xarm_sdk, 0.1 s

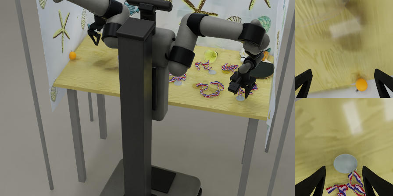R 255 -370 29, 0 -1 -100, 26 97 -1, 53. L 319 353 133, 0 0 -100, -98 18 0, 89. Base. Camera -1504 -574 1332, 74 28 -61, 35 -94 0
right.set_servo_cartesian([254.8, -369.7, 29.3, -179.3, 0.3, 165.2])
right.set_gripper_position(496)
left.set_servo_cartesian([319.2, 353.3, 133.4, -179.9, -0.1, -100.4])
left.set_gripper_position(841)
base.move(0.0, 0.0, 0.0)

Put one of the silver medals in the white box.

right.set_servo_cartesian([255.7, -371.1, 23.9, -179.3, 0.4, 165.2])
right.set_gripper_position(495)
left.set_servo_cartesian([319.1, 353.3, 133.3, -180.0, 0.0, -100.4])
base.move(0.0, 0.1, 0.0)
